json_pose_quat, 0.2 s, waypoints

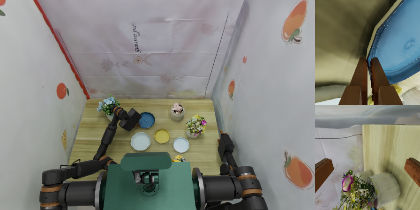R 349 -428 118, 92 0 -39, -39 2 -92, 72. L 496 102 26, 7 -41 -91, 67 -66 35, 3. Camera -141 -43 1209, 57 0 -83, -3 -100 -2
{"right": {"position": [0.349, -0.428, 0.118], "rotation": [0.395, -0.583, 0.594, -0.389], "gripper": 0.072}, "left": {"position": [0.496, 0.102, 0.026], "rotation": [0.207, 0.910, 0.355, -0.045], "gripper": 0.003}}

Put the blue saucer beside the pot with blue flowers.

{"right": {"position": [0.348, -0.429, 0.117], "rotation": [0.394, -0.583, 0.594, -0.390]}, "left": {"position": [0.493, 0.109, 0.050], "rotation": [0.210, 0.909, 0.356, -0.045], "gripper": 0.000}}
